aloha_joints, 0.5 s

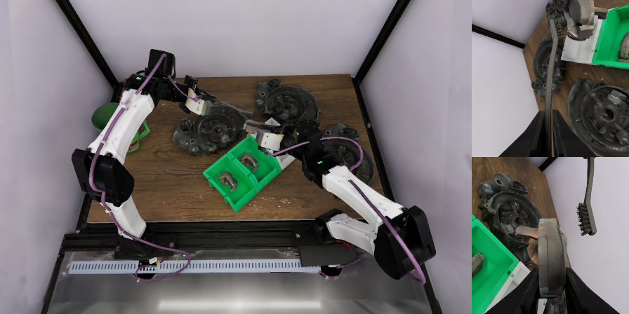R joints 23 61 33 8 -16 -60, 309 -120 222, 72 60 -33, 58 -27 77, 22. L joints -19 106 104 -49 45 101, 398 44 289, 21 -81 -55, -59 35 -73, 6. Camera -141 -13 916, 46 -1 -89, -6 -100 -2
[-0.332, 1.843, 1.807, -0.847, 0.788, 1.770, 0.07, 0.404, 1.059, 0.572, 0.133, -0.277, -1.044, 0.26]

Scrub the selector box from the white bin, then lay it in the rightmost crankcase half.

[-0.331, 1.699, 1.543, -0.673, 0.790, 1.746, 0.00, 0.408, 1.057, 0.575, 0.131, -0.268, -1.041, 0.00]
